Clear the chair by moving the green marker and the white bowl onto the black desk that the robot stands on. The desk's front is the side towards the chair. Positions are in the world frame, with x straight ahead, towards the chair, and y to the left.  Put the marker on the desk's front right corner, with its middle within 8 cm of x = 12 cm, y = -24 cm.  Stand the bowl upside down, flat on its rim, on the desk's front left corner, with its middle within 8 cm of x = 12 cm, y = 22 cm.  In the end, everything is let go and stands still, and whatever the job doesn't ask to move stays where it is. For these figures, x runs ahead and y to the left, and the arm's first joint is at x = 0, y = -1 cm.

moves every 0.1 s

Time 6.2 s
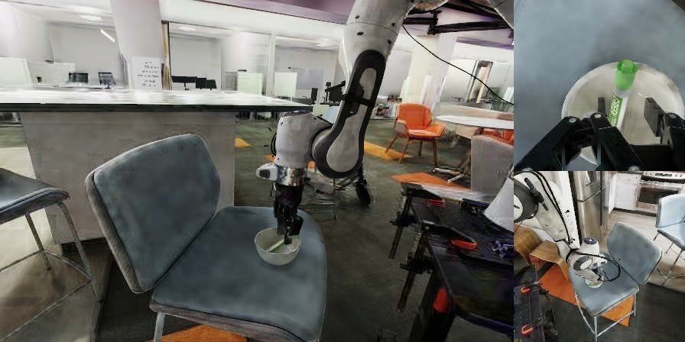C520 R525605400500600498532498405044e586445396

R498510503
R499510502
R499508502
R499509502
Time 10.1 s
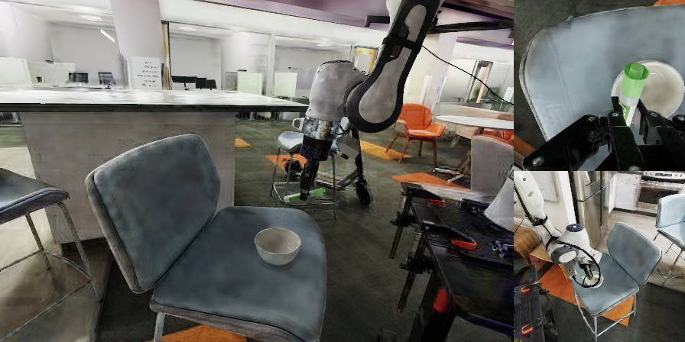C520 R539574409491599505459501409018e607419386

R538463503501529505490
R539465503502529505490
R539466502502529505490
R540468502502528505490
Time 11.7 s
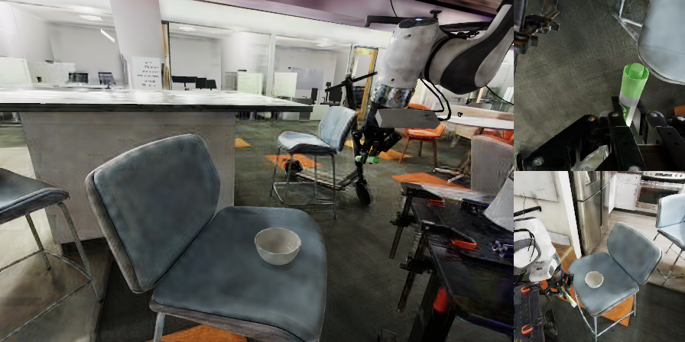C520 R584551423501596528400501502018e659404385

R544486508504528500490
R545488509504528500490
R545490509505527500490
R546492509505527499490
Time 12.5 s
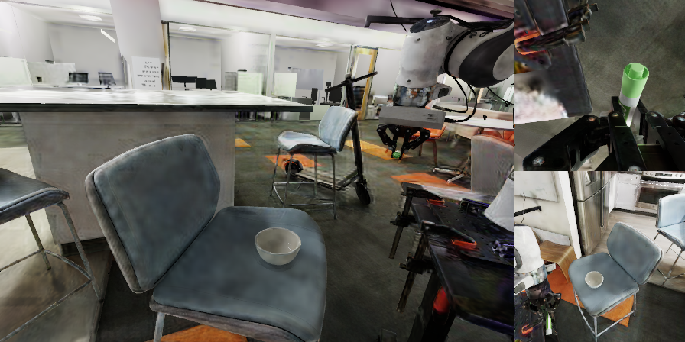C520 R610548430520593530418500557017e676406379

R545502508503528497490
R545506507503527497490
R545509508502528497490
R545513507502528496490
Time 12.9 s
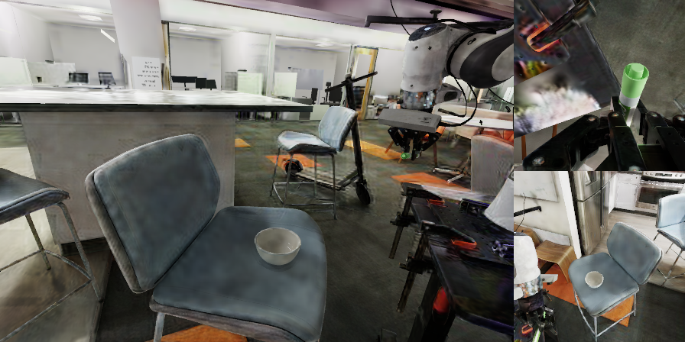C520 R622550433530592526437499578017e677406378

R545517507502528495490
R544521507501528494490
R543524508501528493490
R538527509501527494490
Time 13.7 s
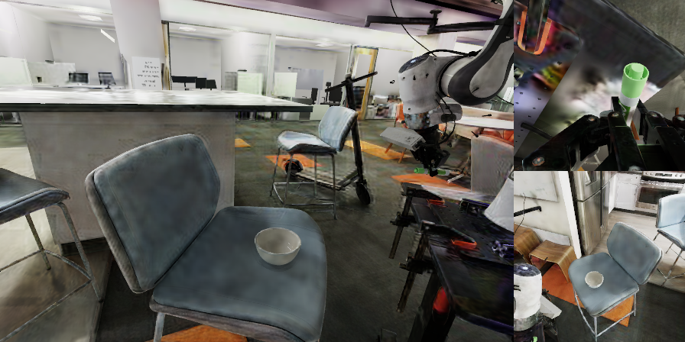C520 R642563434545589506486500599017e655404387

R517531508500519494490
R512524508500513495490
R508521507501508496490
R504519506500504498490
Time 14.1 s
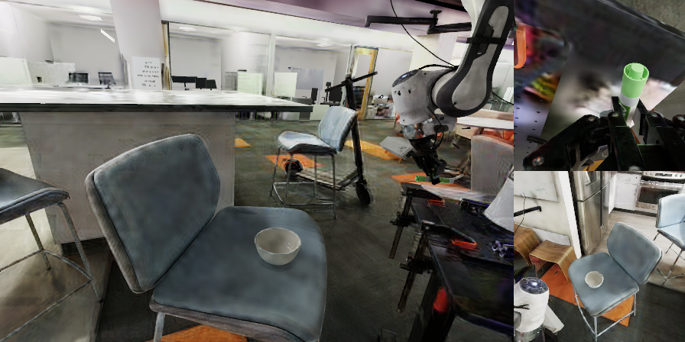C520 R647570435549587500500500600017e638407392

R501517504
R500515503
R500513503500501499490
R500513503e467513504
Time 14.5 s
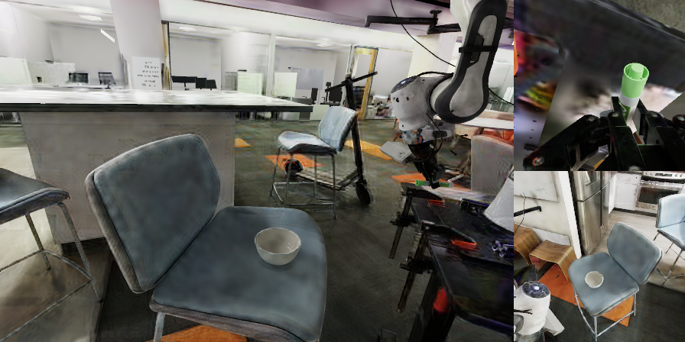C520 R648574435549587500501500600017e630410395

R500513502e466513503
R500513503
R500509503
R500506504
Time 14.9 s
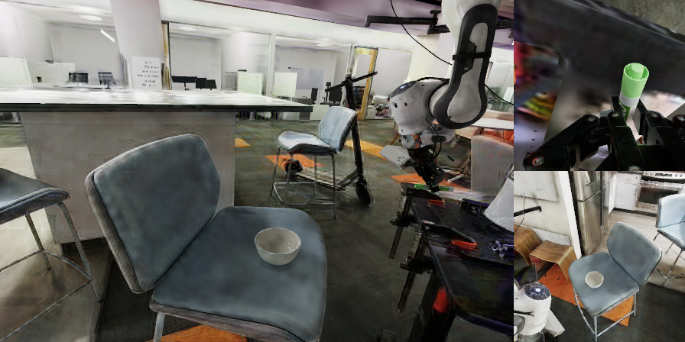C520 R648576434550587500502499600017e624412396

R499503505
R498502505
R497502504
R497501504
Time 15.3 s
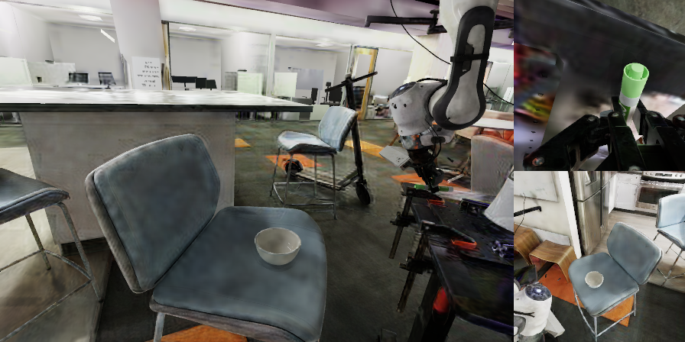C520 R648577435550587500502499600017e623413396

R498501503
R499501503
hold
hold
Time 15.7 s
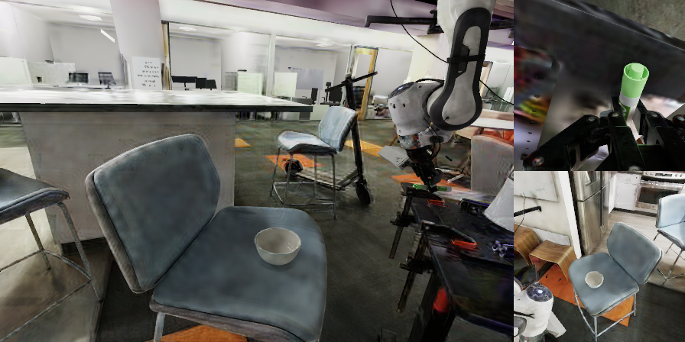C520 R647577436550587500501500600017e622413396

hold
hold
hold
hold
R500499499500501500526
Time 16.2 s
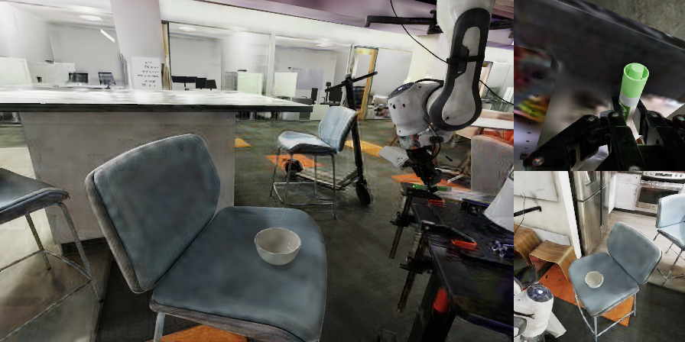C520 R648577436550587500501500600017e621413396

R500499499500501500526
R500498499500501500526
R500498499500500500517
R495486500500500500508e514489485
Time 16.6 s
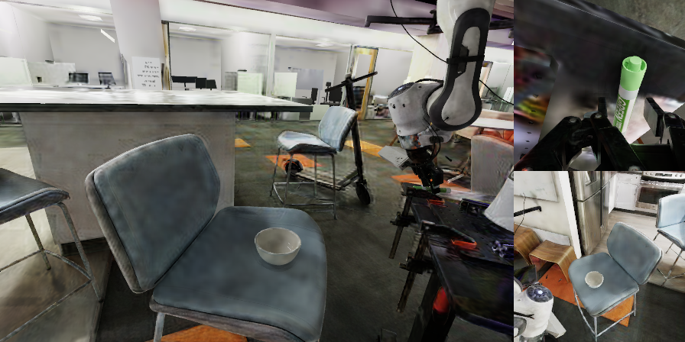C520 R648577436550587500502499600044e622413395

R490474500e535480479
R480460498500497502500
R470451492499494504500
R454448486499489508500
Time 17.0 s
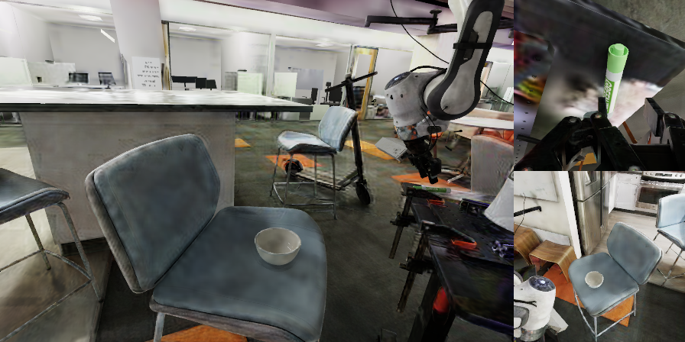C520 R644568438552585504495498600044e633408390

R443447481499486512500
R439455479500486514500
R442463478501487513500e591503490
R449470480502487510500e558504489
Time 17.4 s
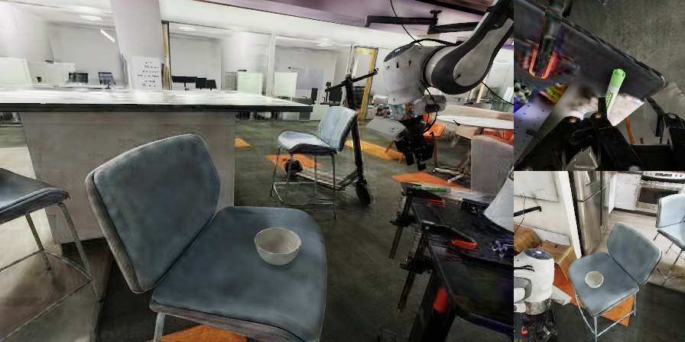C520 R626556433541591509481499598044e663405388

R467479486503490506500
R471485487502491504500
R471488486501491503500
R464489483501490504500
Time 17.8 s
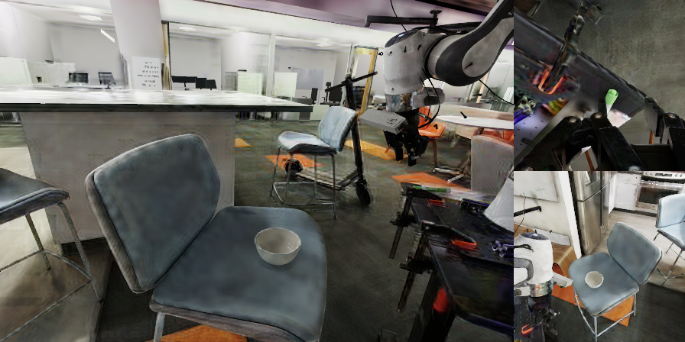C520 R615552429534593514470496595044e668405386

R469491486501491503500e495498492
R465494486501490504500e488496491
R462496486500490505500
R459499486500488505500
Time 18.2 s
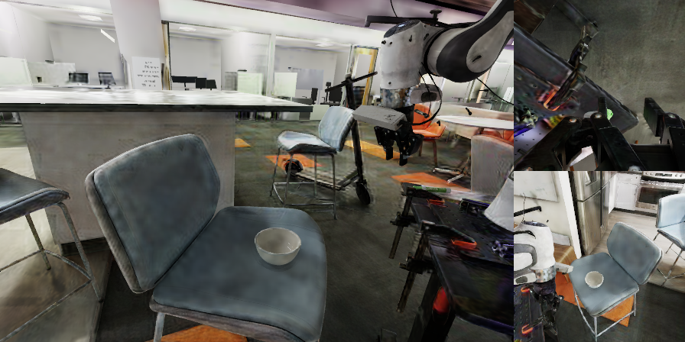C520 R604551423527595517460495592044e666405385

R468500491501491503500
R465503491501490503500
R462505490501490504500
R457506487500488504500
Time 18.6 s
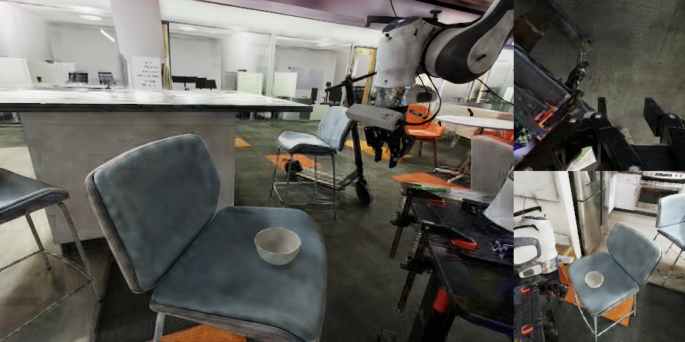C520 R593551419520596518451494587044e660404385

R465506490501490503500e463497489
R464508490501490502500e458497488
R462511490501489503500
R459514488500488504500
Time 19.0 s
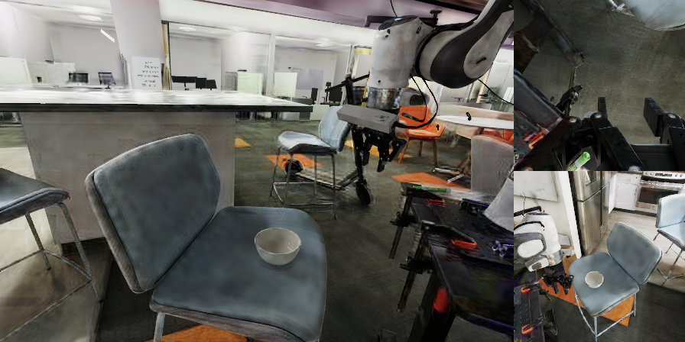C520 R582553414513597519442492581044e651403383

R467512491500490502500
R466515490500490502500
R463517488500489503500
R458519485500488504500
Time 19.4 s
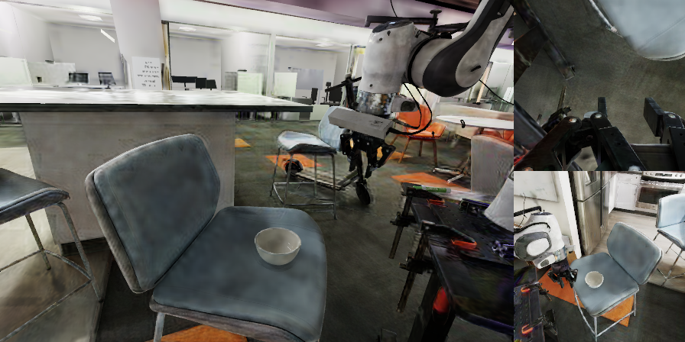C520 R572557410506598519434490574044e641404380

R466517488500490502500
R466521488500490502500
R464523487499489503500
R461526485499487504500
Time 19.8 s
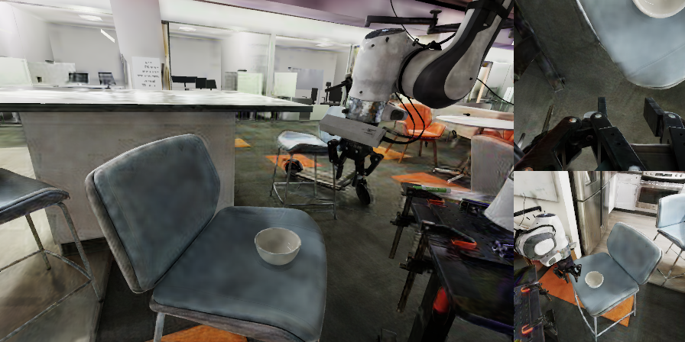C520 R562561405500599517426488567044e629406377

R469523488499490502500
R470527487499490502500
R468530487498489502500
R465534486498487503500
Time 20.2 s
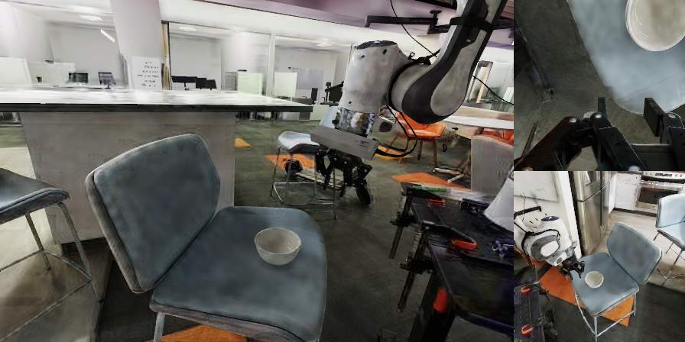C520 R553568400495599515420487558044e618411374

R472530490498490503500
R473534490498490503500
R474537489497489503500
R472541487496488503500
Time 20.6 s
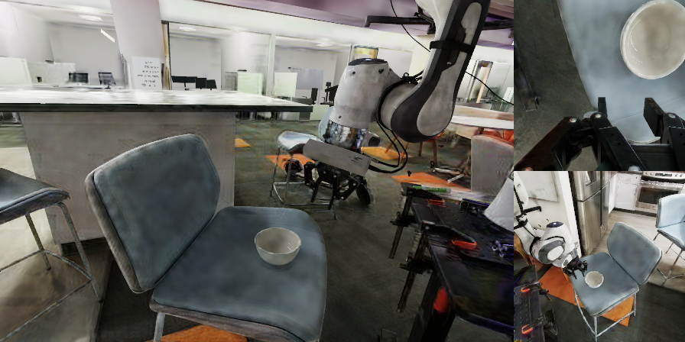C520 R546576397489599512414485549044e607417374

R473544488495488503500
R476544490495489503500
R480540492496490502500
R485530493497493502500
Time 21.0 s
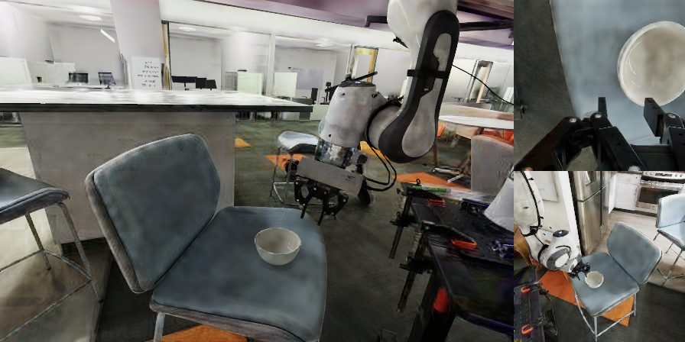C520 R540587395486599508410484540044e597426378

R488525493497495501500
R490520492497496501500
R492518493498496501500
R493516494498497501500
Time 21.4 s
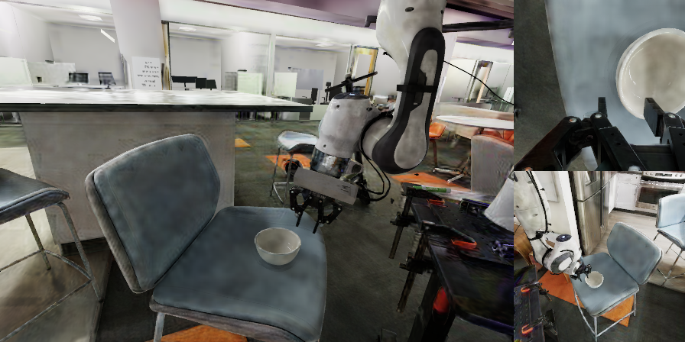C520 R538592395485599506409483538044e592431380

R494515494498497501500
R495514494498498500500
R496513494
R496513494
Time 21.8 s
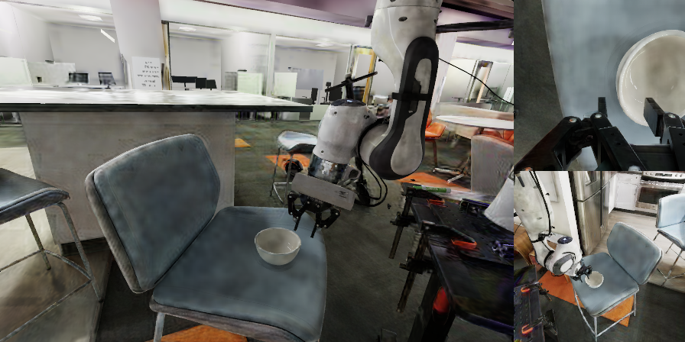C520 R537595395485599506408483537044e590434380

R496511494
R497508493
R498506493
R498504493
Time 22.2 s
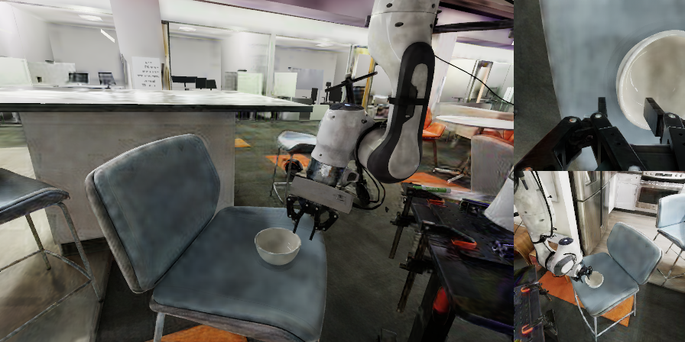C520 R536597395485599506408483536044e588436380

R499503493
R499502493
R499502494
R500501496
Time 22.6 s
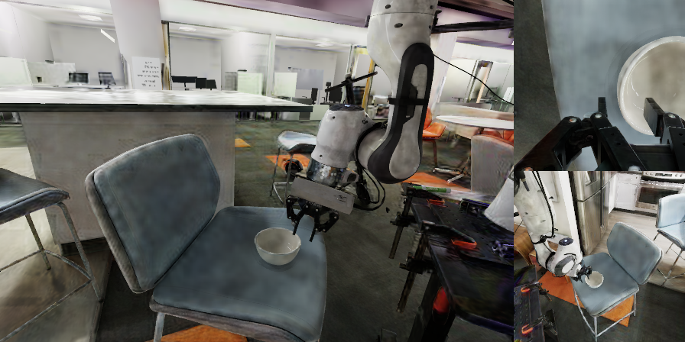C520 R536598394485599505408484535044e588436381

R500501498
hold
hold
hold
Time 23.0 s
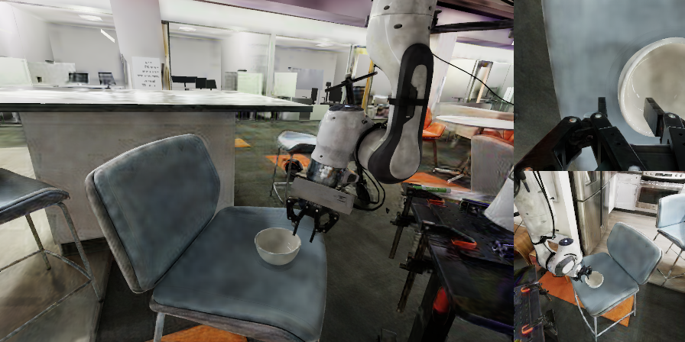C520 R536598393484599504408484536044e588436382

hold
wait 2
R498508500500500499500
R496515500499500497500
R496517500499500497500
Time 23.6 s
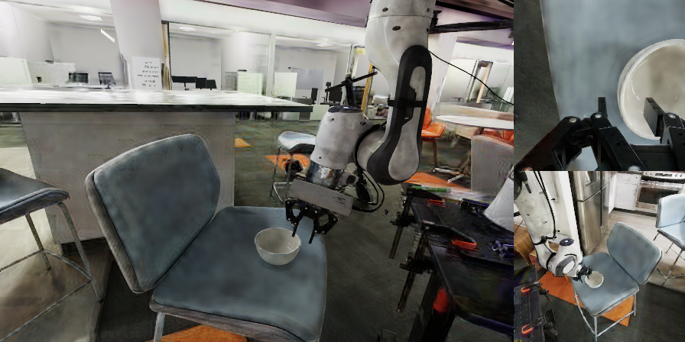C520 R535599393485599504408484536044e587438382

R497519501499500496500
R499518503500500496500
R499516503500499496500
R500514502501499496500
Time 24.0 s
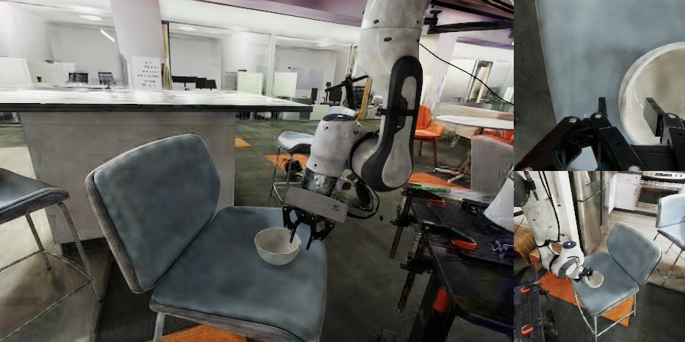C520 R534604393486599503408486536044e585442384

R500511502501499497500
R501510502501500497500
R501510502
R501510502
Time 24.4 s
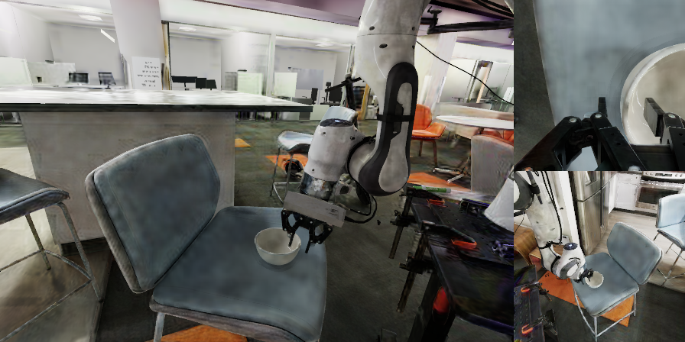C520 R534607393487599503408486536044e584444384

R501507501
R501505501
R501502501
hold
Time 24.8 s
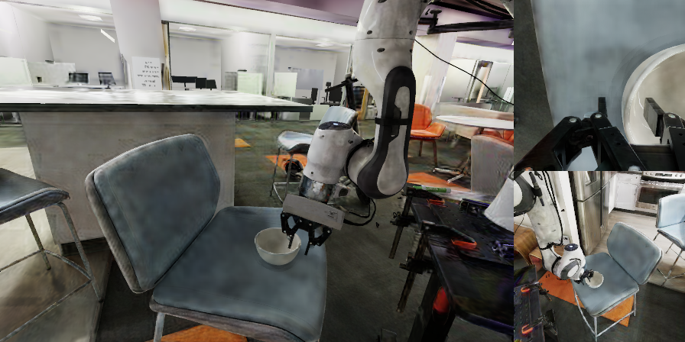C520 R534608393487599503408487536044e583446384

R501500501501500498460
R502500501501500498460
R502500501501500498460
R502500500500500498470
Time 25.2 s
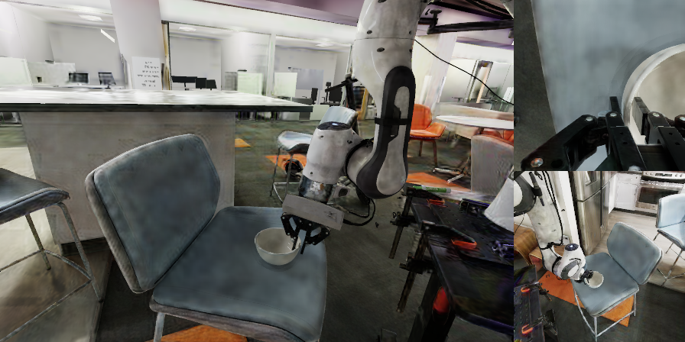C520 R534609393488599503408487536016e583446384

R501500500500500499480
R500499500500500499489
R501499500500500500494
R501499500500500500494
R501499500500500500494
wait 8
R501487499
R501475499
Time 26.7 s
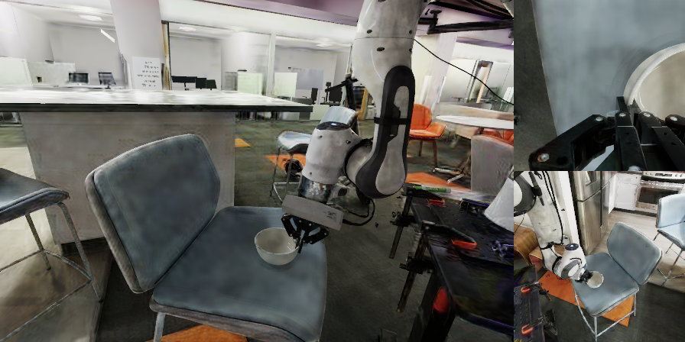C520 R534608394489599503407488536007e584444384

R503462496498500494494
R504451494496500490494
R505441492493499486494
R505436493492499484494
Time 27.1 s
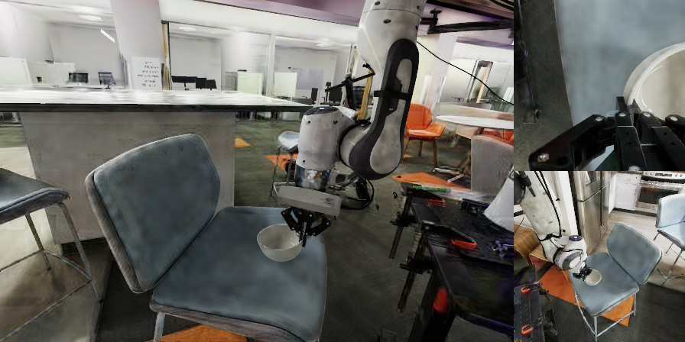C520 R536599390502600499407502537007e590436388

R508435492491498481494
R509438488491499479494
R509442481490499478494e522477498
R509445475489499478494
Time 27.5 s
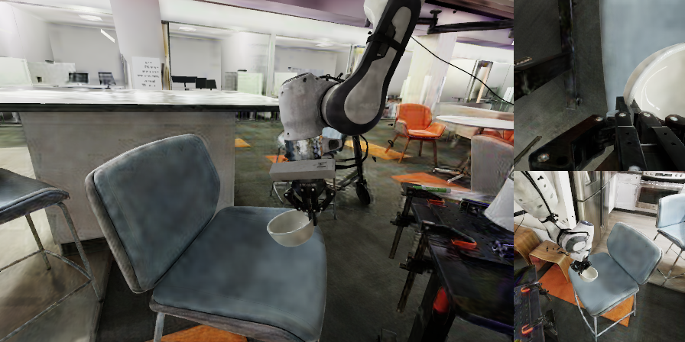C520 R541581387526596492411527536007e600427392

R510448472488499478494
R510450471488499478494
R512453471488499478494
R512454470487500478494
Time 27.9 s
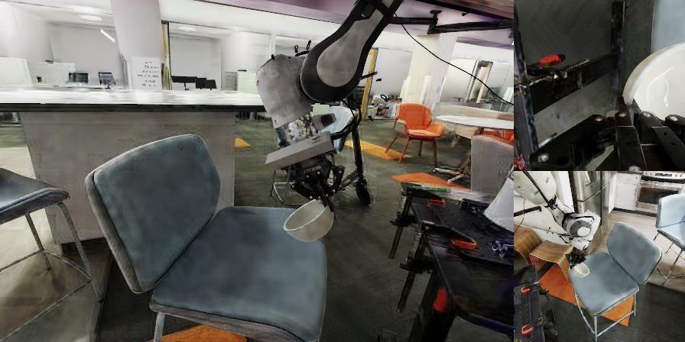C520 R548567378549586484421552532007e601425390

R514457469487500477494
R514460467487501477494
R515464465486501477494
R516468463486501477494
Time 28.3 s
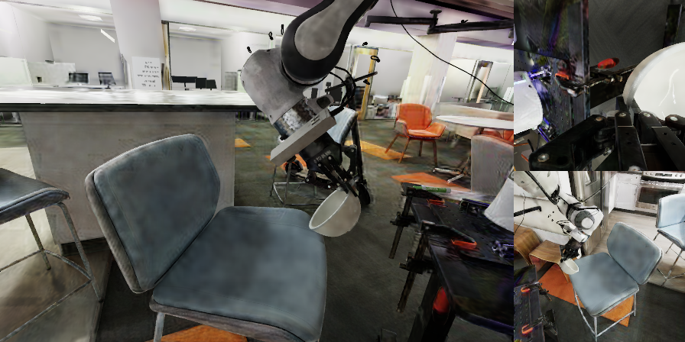C520 R557553370569569477436573526007e599426390

R518471462487502476494
R520472462487502476494
R521475463488503476494
R521477464489503476494
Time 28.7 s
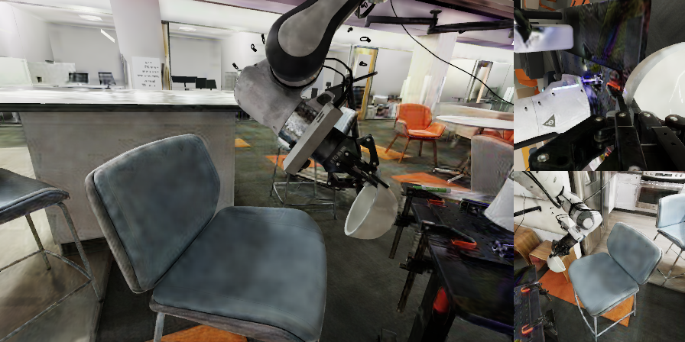C520 R566544360583547471456588517007e595430390

R514484472492503482494
R515486472492503482494e483520499
R518485471491503481494
R514487474492503484494
